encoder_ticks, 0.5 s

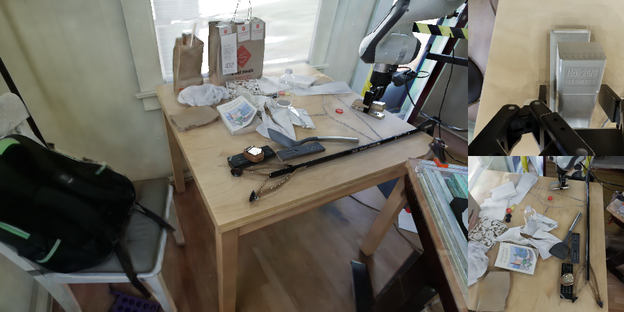R joints -61 53 -16 -93 21 142 -53, 649 155 22, -2 -2 -100, -82 58 1, 58. Camera -466 484 571, 75 18 -63, 25 -97 2
1348,2652,1861,987,2281,3661,1449,58

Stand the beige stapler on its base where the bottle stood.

1346,2663,1863,993,2299,3679,1441,58
